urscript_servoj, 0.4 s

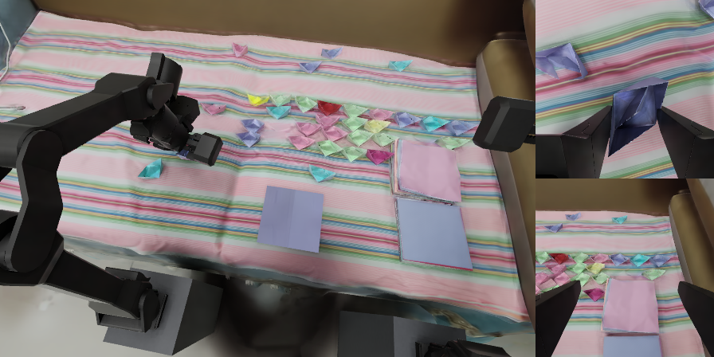R joints 0 69 73 -44 -1 1, 349 -277 288, 77 2 -64, 1 -100 -2, 86. L joints 2 98 65 -46 3 13, 341 282 60, 20 -5 -98, -19 -98 1, 39. Camera 52 45 600, 42 7 -91, 17 -99 0
servoj([-0.0048, 1.2070, 1.2807, -0.7685, -0.0195, 0.0088]) # right
rq_move(0) # right
servoj([0.0279, 1.7113, 1.1320, -0.7960, 0.0510, 0.2220]) # left
rq_move(140) # left

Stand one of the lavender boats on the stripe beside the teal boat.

servoj([0.0278, 1.6896, 1.1801, -0.8632, 0.0489, 0.2187]) # left
rq_move(137) # left
